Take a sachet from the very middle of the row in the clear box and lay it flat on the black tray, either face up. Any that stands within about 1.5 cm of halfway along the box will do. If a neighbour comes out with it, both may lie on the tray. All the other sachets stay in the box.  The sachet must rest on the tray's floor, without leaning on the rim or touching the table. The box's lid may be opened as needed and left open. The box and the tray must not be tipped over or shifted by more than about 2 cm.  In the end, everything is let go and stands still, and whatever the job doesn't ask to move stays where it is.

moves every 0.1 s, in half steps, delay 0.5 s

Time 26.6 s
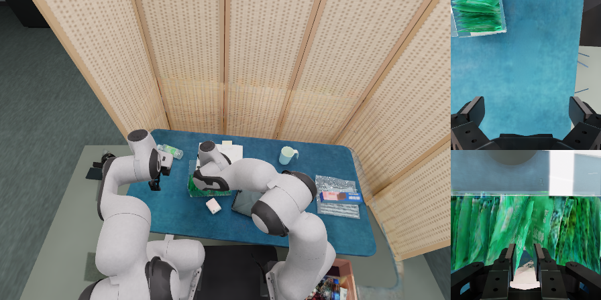C555 R486781394500600499600500504019e548657314 L431735371502600498491499400085e451649255

R496500505
R497500506
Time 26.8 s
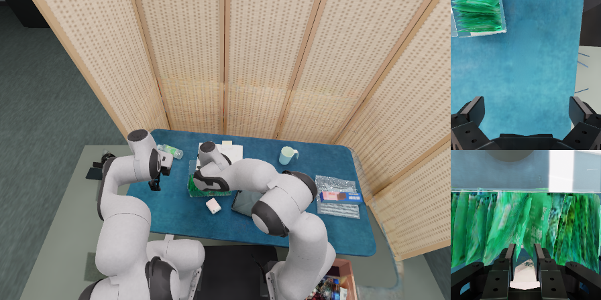C555 R487782393501600499600499505019e549656314 L431735371502600498491499400085e451649255

R497500506
R497500506
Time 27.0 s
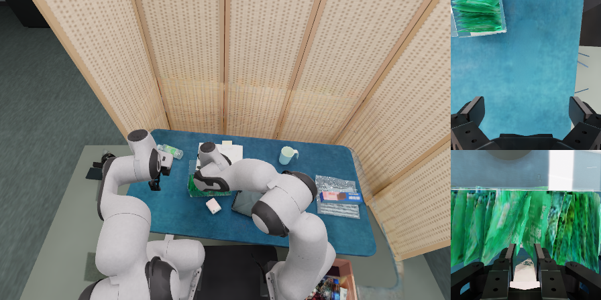C555 R487782393501600499600499505019e548656314 L431735371502600498491499400085e451649255

R498500505
R497500504
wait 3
R499518503
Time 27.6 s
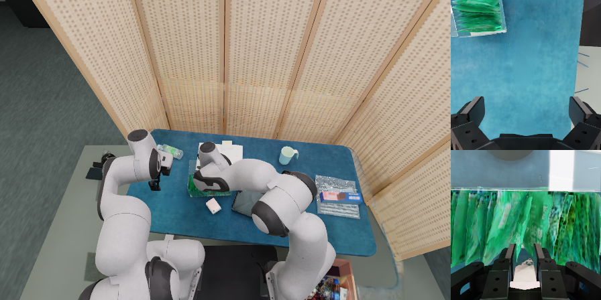C555 R487782393501600499600499505019e548656314 L431735371502600498491499400085e451649255

R497536504
R497542504
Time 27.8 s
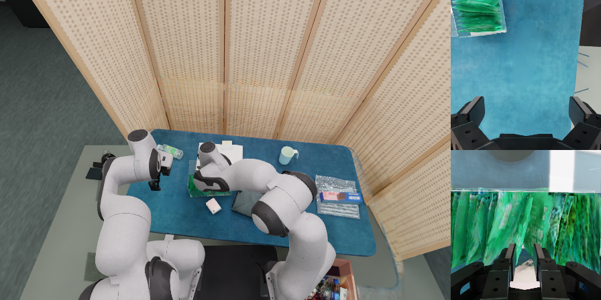C555 R486782393500600500600500505019e548657314 L431735371502600498491499400085e451649255

R499546503
R498536501
R498524501
R498514501
R498508501
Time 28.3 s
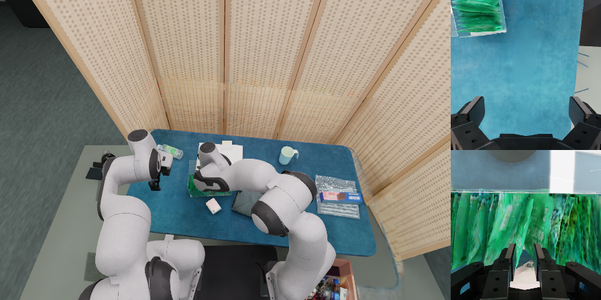C555 R486783394500600500600500505019e548657315 L431735371502600498491499400085e451649255

R498508501500500500481
R498506501500500500481
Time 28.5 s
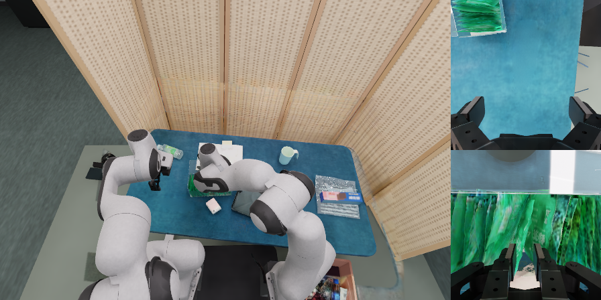C555 R486785394500600500600500505019e547658316 L431735371502600498491499400085e451649255

R498504501500500500485
R500500500500500500490
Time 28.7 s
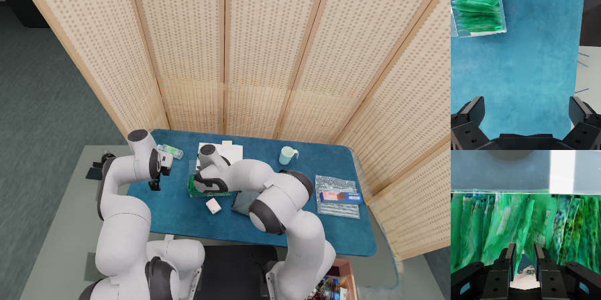C555 R486786394501600500600499505019e547658316 L431735371502600498491499400085e451649255

R500482500500500500491
R500464500500500500491
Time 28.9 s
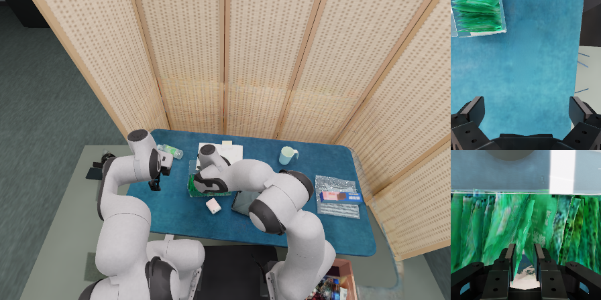C555 R486786394500600500600500505016e547658316 L431735371502600498491499400085e451649255

R500436500
R502410499
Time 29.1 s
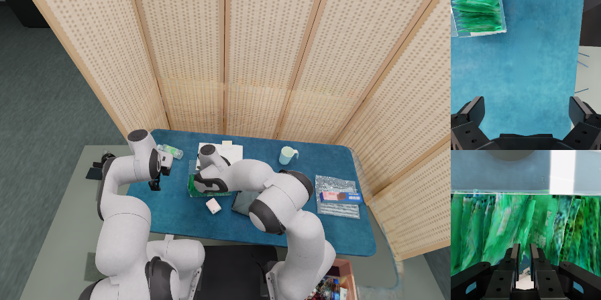C555 R486787394500600500600500505010e547658316 L431735371502600498491499400085e451649255

R506382494
R509366492
R513364490
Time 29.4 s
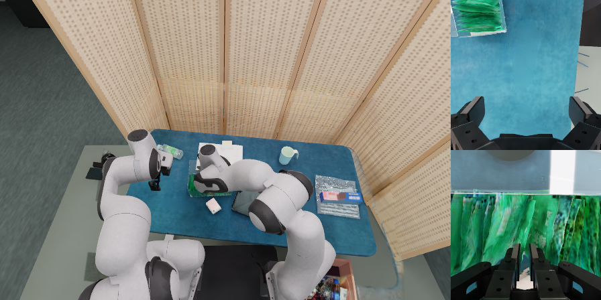C555 R486786394500600500600500505009e547658316 L431735371502600498491499400085e451649255

R515368489
R516394488
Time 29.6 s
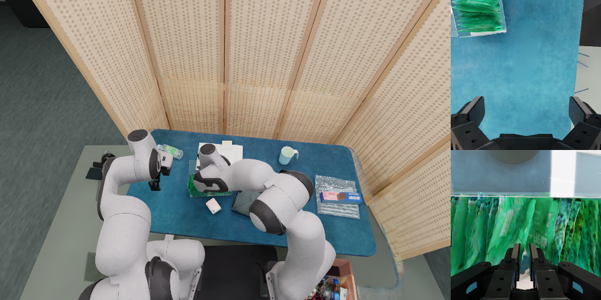C555 R485783395499600501600501505009e548657315 L431735371502600498491499400085e451649255

R517416490495500496491
R517448490495500496491
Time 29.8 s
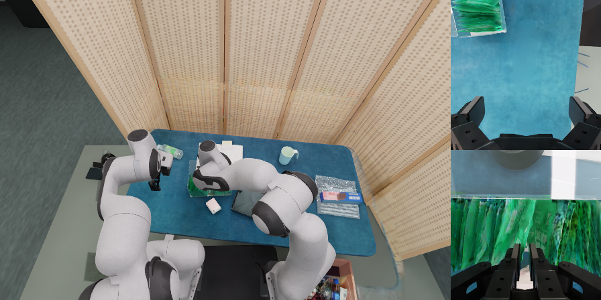C555 R485775395499600501600501505009e550655312 L431735371502600498491499400085e451649255

R517470490495500496491
R516484491495500496491
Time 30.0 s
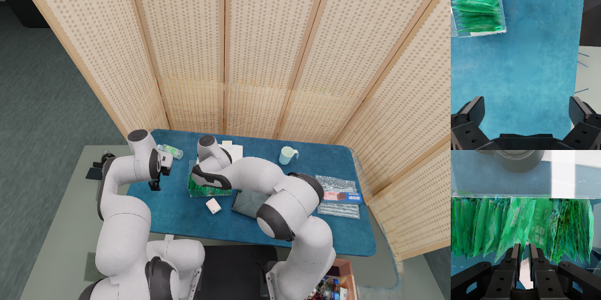C555 R485768395498600501600502505009e552653310 L431735371502600498491499400085e451649255

R516488491494500494491
R516488491495500496491
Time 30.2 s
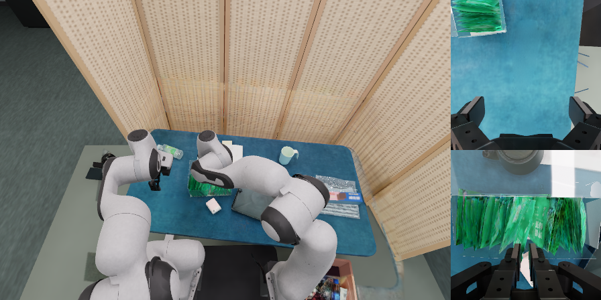C555 R485759395498600502600502505009e555651307 L431735371502600498491499400085e451649255

R514488492495500496491
R511486496
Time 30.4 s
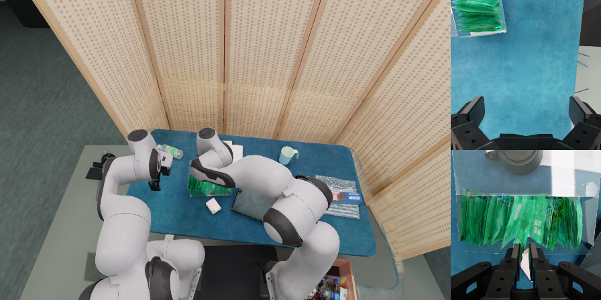C555 R485757395498600502600502505009e555650306 L431735371502600498491499400085e451649255

R507488496
R503490498
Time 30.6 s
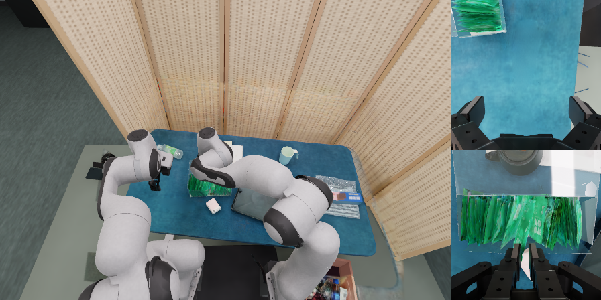C555 R485757395498600501600502505009e555650306 L431735371502600498491499400085e451649255

R501496497
hold
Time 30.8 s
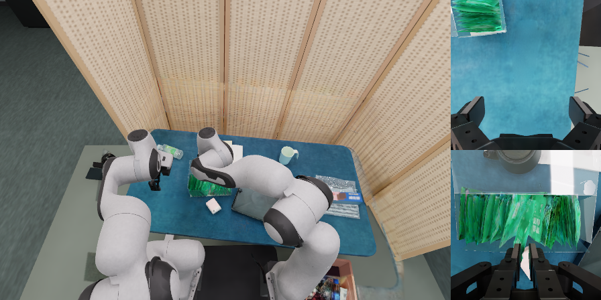C555 R486757394499600500600501505009e556650306 L431735371502600498491499400085e451649255

hold
hold
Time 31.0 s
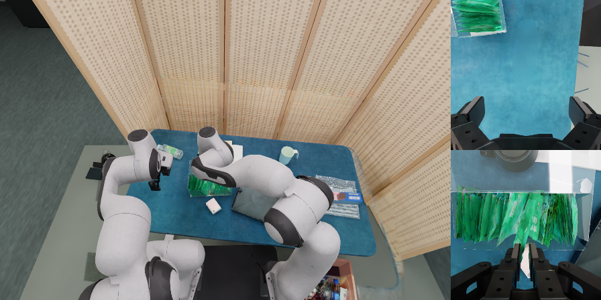C555 R487756394500600499600500505009e556650306 L431735371502600498491499400085e451649255

hold
hold
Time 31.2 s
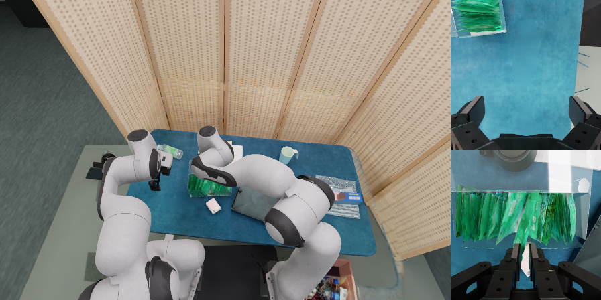C555 R487755394500600499600500505009e556650306 L431735371502600498491499400085e451649255

hold
hold
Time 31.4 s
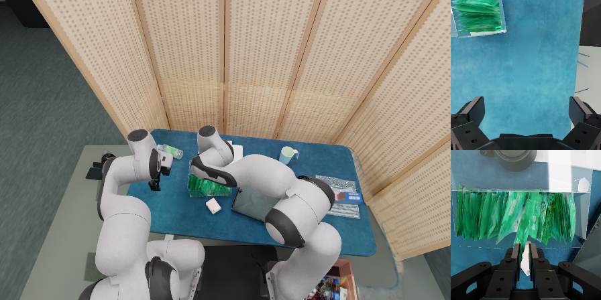C555 R487755394500600499600500505009e556650306 L431735371502600498491499400085e451649255

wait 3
R520502498500500504491
R538502495500500512491
R583500488500500528491
R619496479499502544491
R666492469501502559491
R698488460501504568491
R713488454504504576491
